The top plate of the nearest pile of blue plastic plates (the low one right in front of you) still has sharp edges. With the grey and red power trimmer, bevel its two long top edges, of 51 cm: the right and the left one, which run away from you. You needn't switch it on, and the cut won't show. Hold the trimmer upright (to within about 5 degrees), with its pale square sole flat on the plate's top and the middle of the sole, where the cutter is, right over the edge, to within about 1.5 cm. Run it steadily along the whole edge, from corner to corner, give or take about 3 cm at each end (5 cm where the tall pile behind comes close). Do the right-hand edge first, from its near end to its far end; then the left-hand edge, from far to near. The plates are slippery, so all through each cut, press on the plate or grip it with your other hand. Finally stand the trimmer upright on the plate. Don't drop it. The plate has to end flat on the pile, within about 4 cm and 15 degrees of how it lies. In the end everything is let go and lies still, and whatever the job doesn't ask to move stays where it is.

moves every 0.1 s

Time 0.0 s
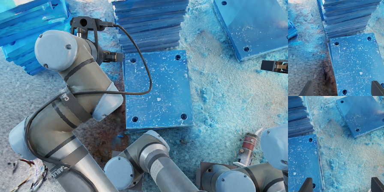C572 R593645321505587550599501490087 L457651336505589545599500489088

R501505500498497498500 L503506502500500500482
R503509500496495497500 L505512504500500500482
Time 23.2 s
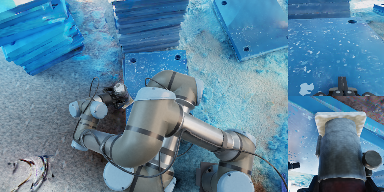C572 R454777341561566543440503580069 L518801342506546589600500494000

R505502464500514499490 L500503499
R505502463499514499490 L500503499
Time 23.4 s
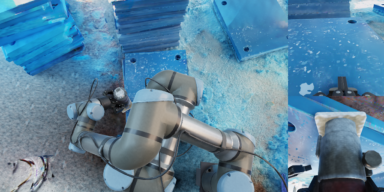C572 R454777335564567538447502585069 L518801342506546589600500494000

R505502464499514498490 L500503499
R505501463499513498490 L500503499
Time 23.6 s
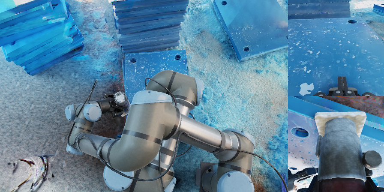C572 R454777328568566532455503589069 L518801342506546589600500494000

R505501464500513498490 L500503499
R506501463500514498490 L500503499
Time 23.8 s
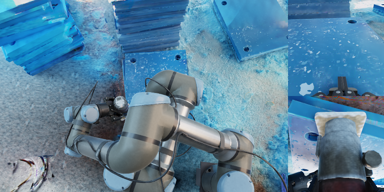C572 R455777322570566526462503593069 L518801342506546589600500494000

R505501464500514498490 L500503499
R505502463499514498490 L500503499
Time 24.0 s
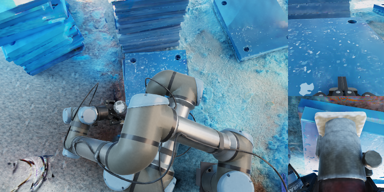C572 R455777316573566520471503596069 L518801342506546589600500494000

R505502464499513498490 L500503499
R505501464499514498490 L500503499
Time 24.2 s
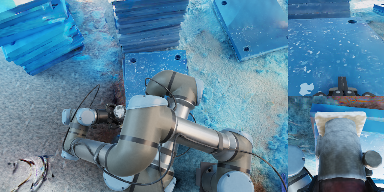C572 R455778309574566514479503598069 L518801342506546589600500494000

R505501469500512498490 L500503499
R505501473500510498490 L500503499
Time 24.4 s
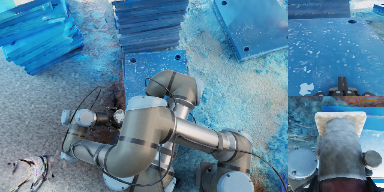C572 R455778304575566508487503599069 L518801342506546589600500494000

R505501482500506499490 L500503499
R505501487499505498490 L500503499
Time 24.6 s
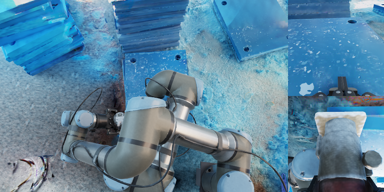C572 R456778301575565505490503599069 L518801342506546589600500494000

R504500494 L500503499
R503500496 L500503499
